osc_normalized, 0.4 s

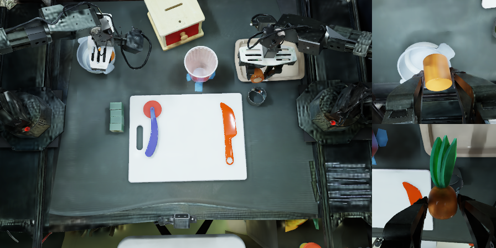R 89 -228 115, -15 8 -99, 2 -100 -8, 39. L 166 219 125, 8 10 -99, -99 7 -8, 34. Camera -223 -18 982, 20 0 -98, -2 -100 0

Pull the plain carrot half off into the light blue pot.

[0.155, -0.193, -0.065, -0.023, -0.101, 0.309, 1.00, 0.168, 0.188, -0.185, 0.163, 0.044, -0.128, 1.00]
